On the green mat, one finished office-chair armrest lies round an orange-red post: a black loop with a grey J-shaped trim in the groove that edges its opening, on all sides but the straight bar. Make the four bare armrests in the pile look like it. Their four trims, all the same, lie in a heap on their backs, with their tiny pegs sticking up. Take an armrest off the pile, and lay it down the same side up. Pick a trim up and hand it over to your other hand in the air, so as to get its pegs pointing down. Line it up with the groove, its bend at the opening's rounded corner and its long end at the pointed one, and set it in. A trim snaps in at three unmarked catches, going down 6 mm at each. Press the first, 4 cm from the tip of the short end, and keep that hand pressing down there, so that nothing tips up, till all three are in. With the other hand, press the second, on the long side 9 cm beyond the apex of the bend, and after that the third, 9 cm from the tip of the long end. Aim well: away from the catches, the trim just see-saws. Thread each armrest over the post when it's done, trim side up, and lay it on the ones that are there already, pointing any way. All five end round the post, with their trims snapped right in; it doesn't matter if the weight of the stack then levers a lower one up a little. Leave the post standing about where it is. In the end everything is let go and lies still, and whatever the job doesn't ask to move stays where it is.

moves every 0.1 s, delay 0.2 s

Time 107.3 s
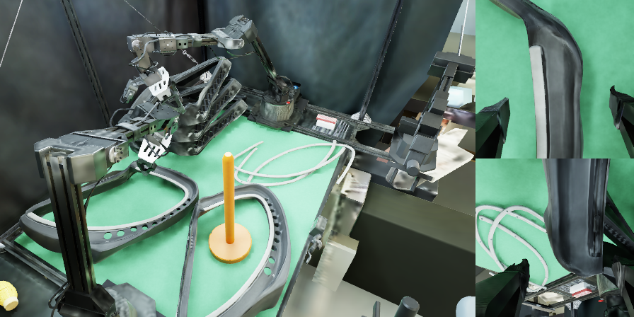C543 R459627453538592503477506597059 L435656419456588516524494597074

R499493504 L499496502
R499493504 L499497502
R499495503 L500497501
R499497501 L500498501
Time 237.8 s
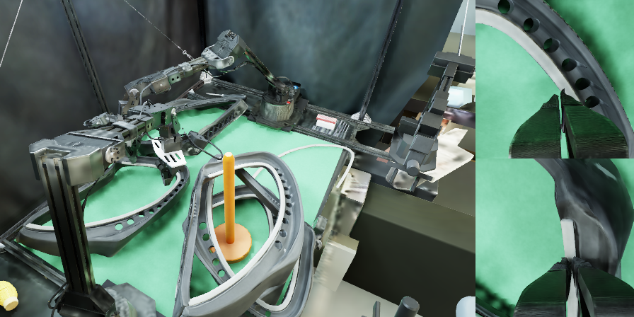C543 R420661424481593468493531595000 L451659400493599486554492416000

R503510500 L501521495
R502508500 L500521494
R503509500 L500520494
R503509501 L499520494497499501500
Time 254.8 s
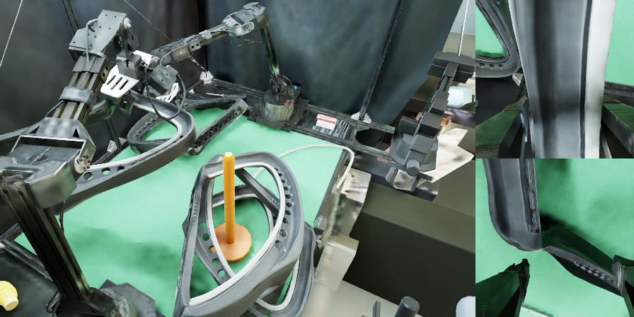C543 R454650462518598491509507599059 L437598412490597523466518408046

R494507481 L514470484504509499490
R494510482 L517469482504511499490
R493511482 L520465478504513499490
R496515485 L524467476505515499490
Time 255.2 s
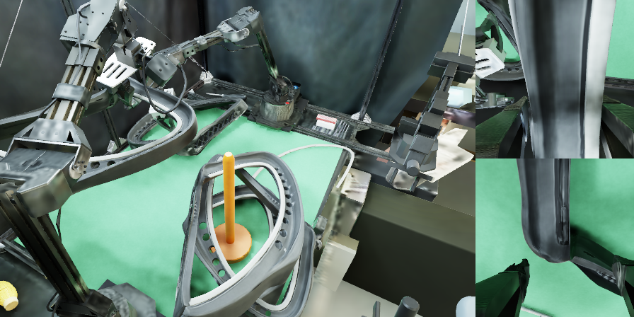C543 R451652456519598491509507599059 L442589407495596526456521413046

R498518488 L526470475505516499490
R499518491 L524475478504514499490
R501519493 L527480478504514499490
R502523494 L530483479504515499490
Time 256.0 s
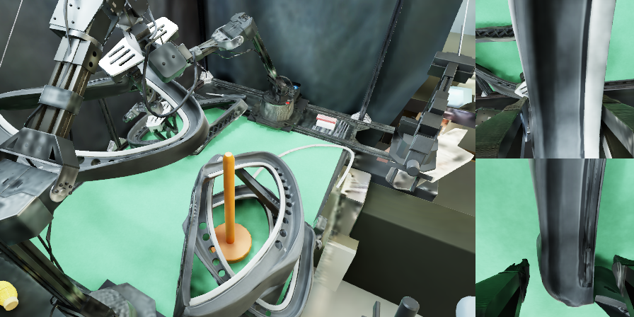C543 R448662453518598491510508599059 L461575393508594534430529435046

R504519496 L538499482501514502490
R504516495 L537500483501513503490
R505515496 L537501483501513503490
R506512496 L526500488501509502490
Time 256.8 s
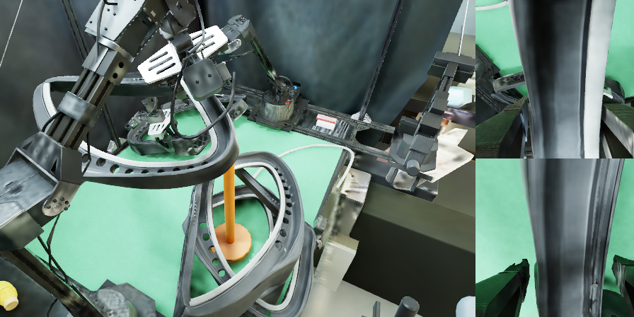C543 R448669452518598491510508599059 L485574382514593534413528459046

R505507496 L538506482502516504490
R505507496 L534506483502515504490
R505506496 L533506482502515504490
R505505495 L534506481502516504490
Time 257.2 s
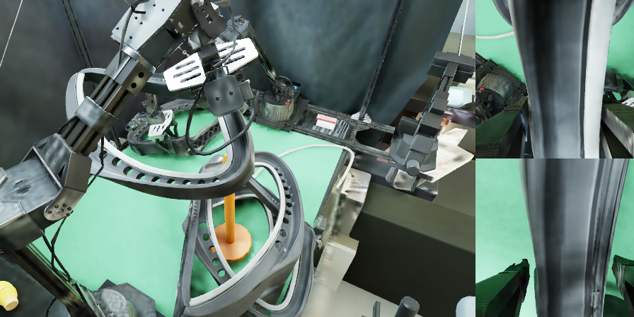C543 R448670452518598491510508599059 L498576375517593532406525477046

R505506496 L531505483502515504490
R504504497 L531504482503516504490
R502502498 L532503480503516504490
L527502483503514503490
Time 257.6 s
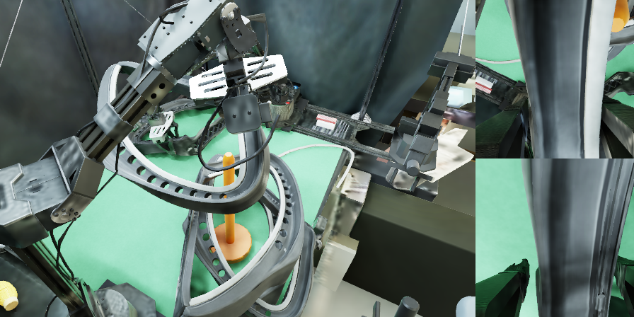C543 R449671451519598491509507599059 L509578368519593530402521496046

R500500500500501500460 L528502481503515503490
R500501499500500500460 L529502480503516503490
R500500501500500500460 L525502483503514503490
R500501502501500500460 L521502486503512503490
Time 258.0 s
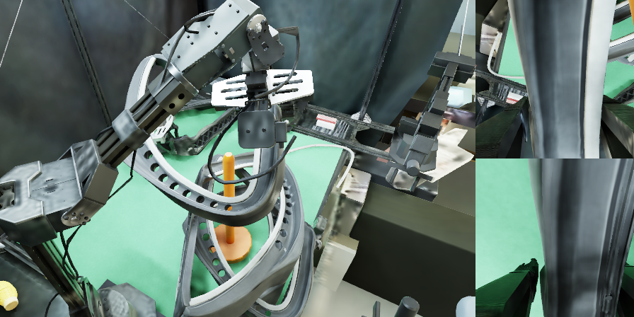C543 R450671451519598490509508599044 L519579361522593529403518515046

R499500503501500500460 L511500494502506502490
R499499502501500500460 L505499499502503501490
R499495502 L500499502
R500492501 L499499503
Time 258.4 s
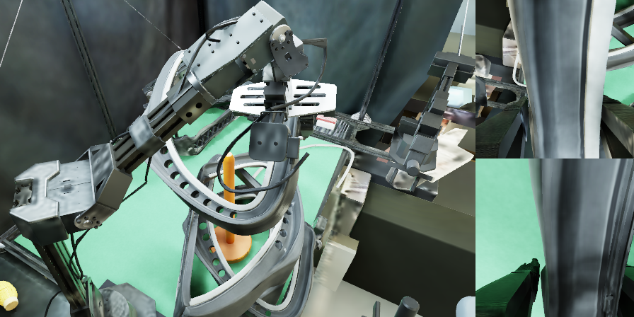C543 R450671451519598490509508599044 L525579357523593528405516525046

R502482500 L500500503
R503471498 L499499502
R505461495
R504454493498501503490
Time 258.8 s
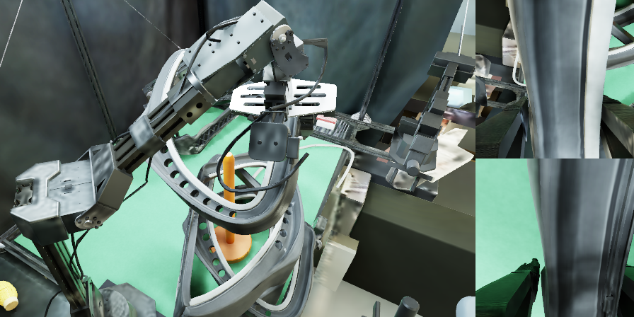C543 R452669452522597493509505599044 L524579357523593529405515525046

R503456492498501504490
R501461492498501504490
R501465493498500504490
R500468494498501504490
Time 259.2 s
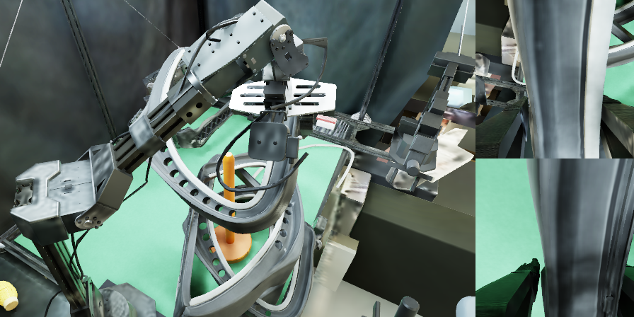C543 R454661450522597493509506599044 L524579357523593529405515526046

R499470495498501504490
R499473495498501503490
R499476496498501503490
R500477496498501503490
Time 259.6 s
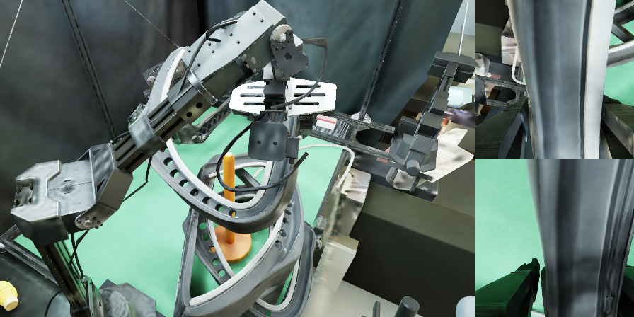C543 R455656450522597493508506599044 L524579357523593529405515525046

R499475495498501504490
R499474495498501504490
R498477496498501504490
R498480496498501504490
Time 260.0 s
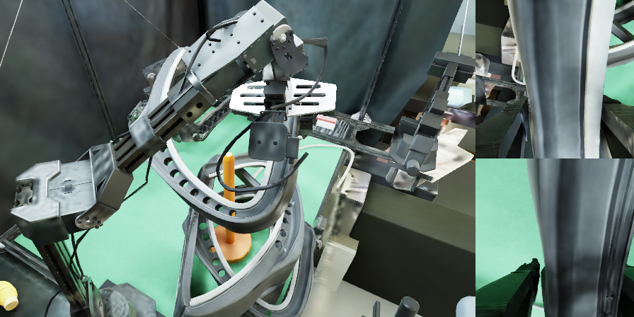C543 R456654449522597492509506599044 L524579357522593529405515526046

R498482497498501503490
R497482496498501504490
R497483497499500504490
R497483496498501504490
R498488498
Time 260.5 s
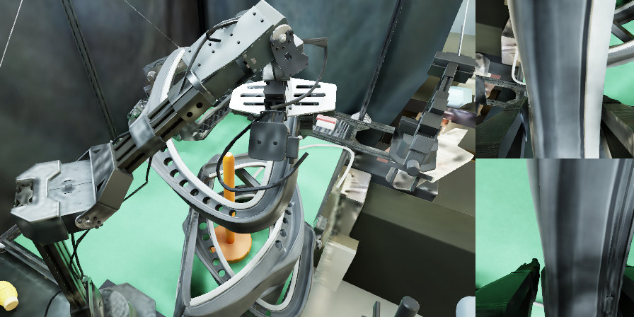C543 R456652449521597492509506599044 L524579357523593529405515526046

R498492499
R499496500
R499498500
hold
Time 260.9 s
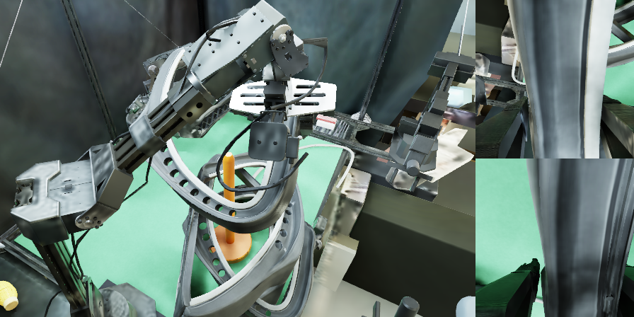C543 R455649448519598491509508599044 L524579357523593529405515526046

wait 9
L501505499
L502511497499500501490
R501500500500499499490 L505523490497500502490
R502498500 L506529484496500503490
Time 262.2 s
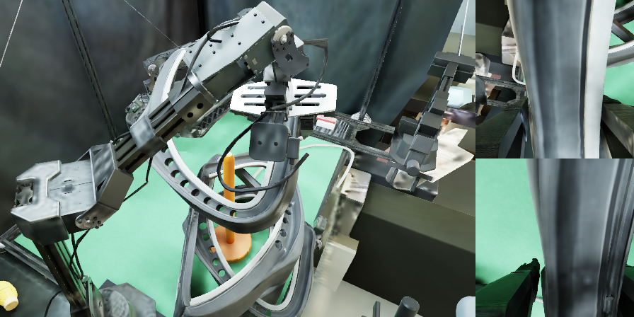C543 R455649448519598491509508599044 L525581357522593529405515526046

R504494499501496500490 L507533479495501504490
R506491499501493501490 L507534477495501504490
R507488498500491501490 L506530479495500504490
R511482496500488501490 L506532481495500504490
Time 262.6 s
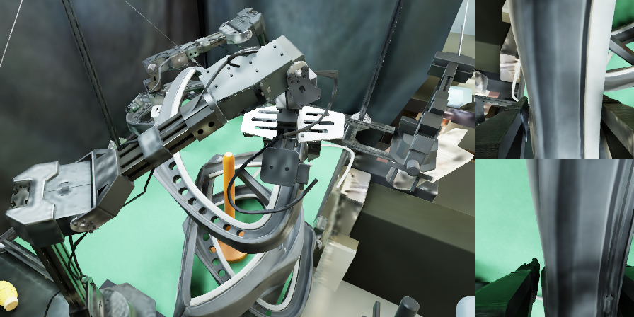C543 R456647448520598492507507600044 L529592352517596524404511526046

R514477495501486502490 L505535483496500504490
R514477496501486502490 L504534486496500503490
R516474495501484502490 L503536488497500503490
R517472496501482502490 L501539491497499502490
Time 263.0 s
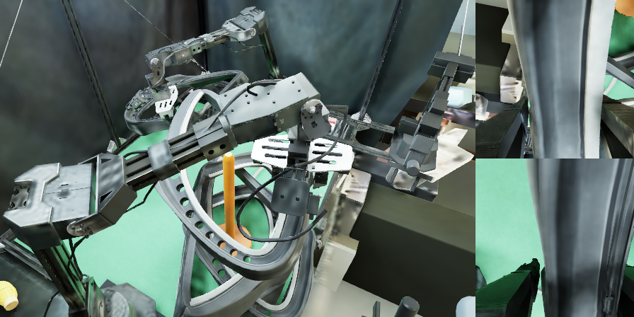C543 R460640447519598495490507599044 L532605346514597519404508527046

R514476496501484502490 L499532494
R517474496501483502490 L498529496
R518470496501480502490 L497529497
R520465497501478503490 L496525498
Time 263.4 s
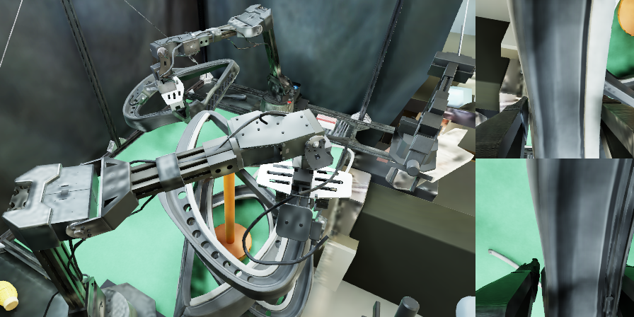C543 R465632446518598499474506596044 L533616345512598517404507527046

R521464496501477503490 L496519498
R521466497501477503490 L496513498
R520467497501477504490 L496510498
R520469499501477504490 L495506498
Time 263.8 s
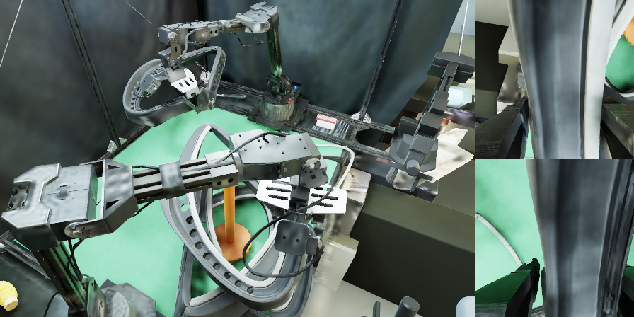C543 R472620445515599504448505585044 L533624344512598517404507527046

R520472499501477503490 L496505498
R521474501501477503490 L496501498
R520477503500477503490 L496500498
R519478503500477504490 L496501498499499500523
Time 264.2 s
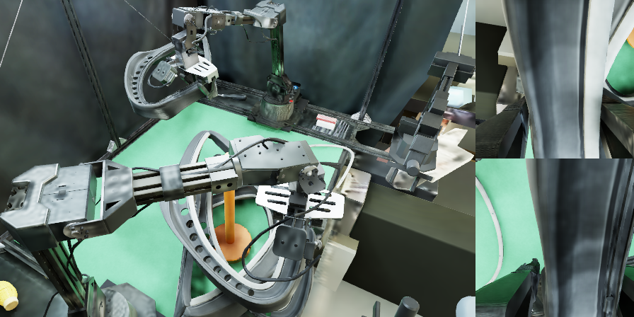C543 R480608445510599507424503565044 L533626344512598517404507528046

R519481502500477504490 L497500498499499500523
R518485500501477503490 L497500498499499500520
R517488498501477502490 L498502498
R515493496502477502490 L499501499
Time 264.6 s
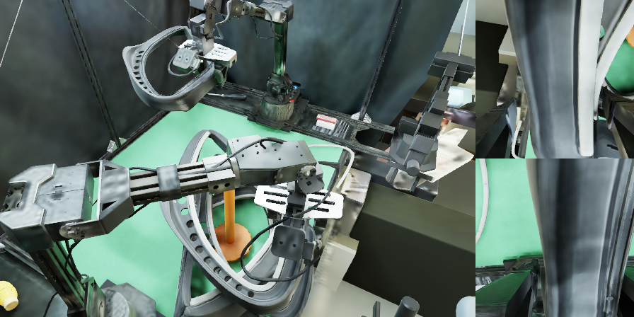C543 R487601446504600508409500541044 L533626344513598518404508527067

R514495494502477502490
R513497492501477502490 L500495500
R513498492502477502490 L499488500
R509499490502477502490 L500478500
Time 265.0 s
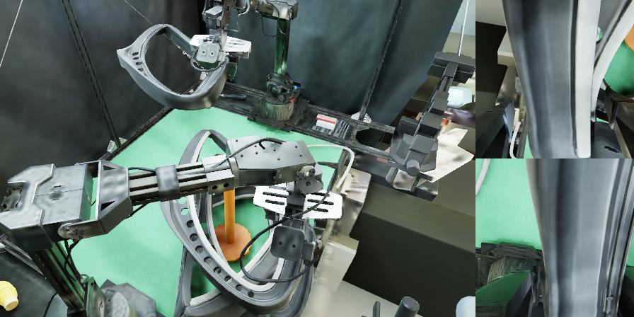C543 R492598444500600508402499518044 L532626344512598517404507527067

R506501489502477501490 L500468501
R501502487502478501490 L500460502
R497502486502479502490 L500456502
R495503488502485502490 L500467503
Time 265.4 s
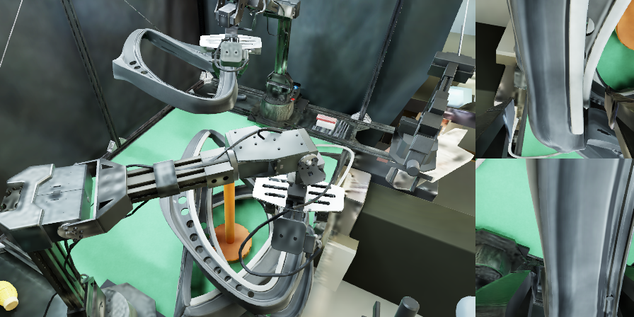C543 R495596442497600508401497490044 L531617344511598517404507526067

R494506485502485501490 L500468503
R492507482503484501490 L500464504500499499500
R493507484503485501490 L500470503
R492507483503483501490 L497472504500495498500
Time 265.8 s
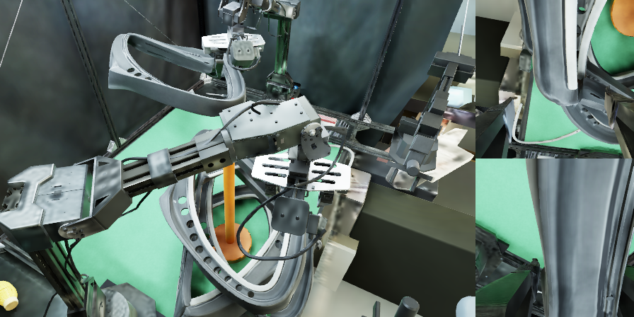C543 R494595438493599508405496469044 L530603343513598517404508526067

R490507483502481501490 L494471505499492496500
R484506485502478501490 L490473506498488493500
R479505489502477501490 L485476508497484491500
R469502498502477502490 L482477507497482489500
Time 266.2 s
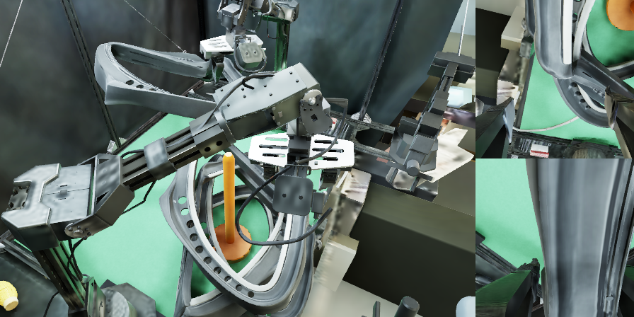C543 R492595435491599507416496446044 L528594344516597517402513515067

R460501505502479502490 L481479507497481489500
R454501510502481502490 L481483507497482490500
R453500513501482502490 L481485507497482490500
R466502507501488502490 L488491506497488493500
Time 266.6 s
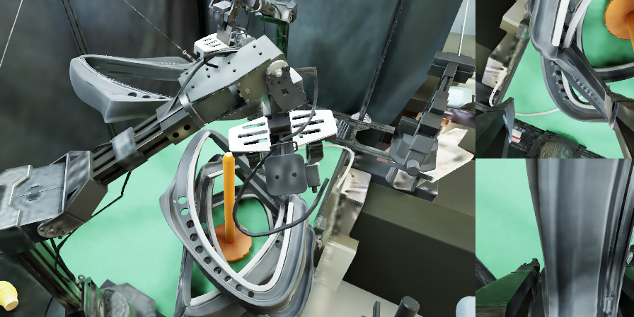C543 R481593438487599505434496425044 L521586346525595518404527491067

R467504506501487502490 L488491505497488493500
R463505508501483502490 L487491505497486493500
R468506505501486501490 L489492505498488494500
R465510509501488501490 L489492506498488494500
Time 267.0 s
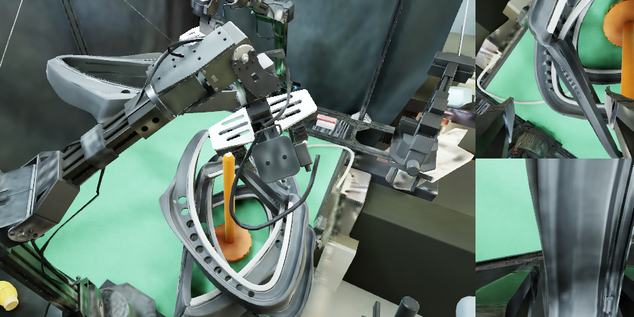C543 R470592442484599503450495414044 L515582346531593520410535475067

R462514510501486501490 L488492506497487493500
R464515510500486501490 L489493507497488494500
R463521511501487500490 L489493506497488494500
R463525513501487500490 L489493506497487494500
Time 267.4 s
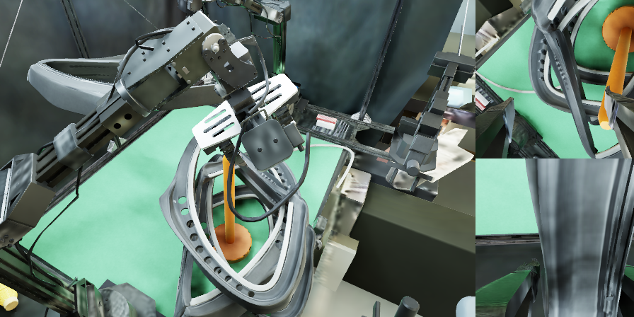C543 R460593447481598500465493407044 L511578347536591522418542462067

R462527514501486500490 L489491506497487493500
R461529513501486500490 L489492507497487493500
R460530512501486500490 L489492507497487493500
R462530510501486500490 L489492507497487493500
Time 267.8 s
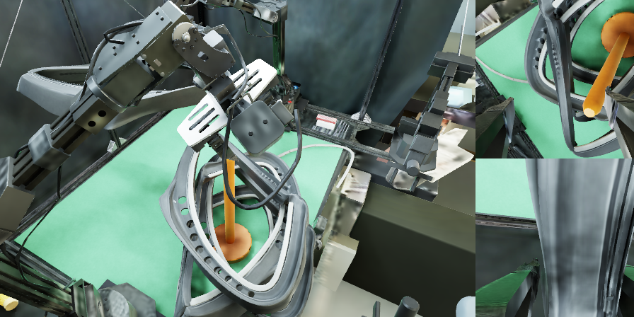C543 R449597452479598498480493402044 L507574348540588524427547450067

R462533504501488500490 L489492507497487493500
R462536499501488500490 L488491508497486493500
R467535496500490499490 L490493507497487494500
R470535489500491500490 L491494508497487494500
